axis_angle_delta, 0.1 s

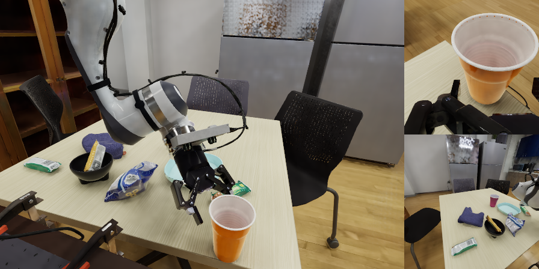R 350 -273 74, -52 -66 -53, -79 61 1, 87. Camera 6 -339 436, 86 28 -43, 32 -95 4

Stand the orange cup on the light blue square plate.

position: -1.1 -3.0 -1.8; rotation: -0.35 -0.52 0.78 1.1; gripper: 8.8
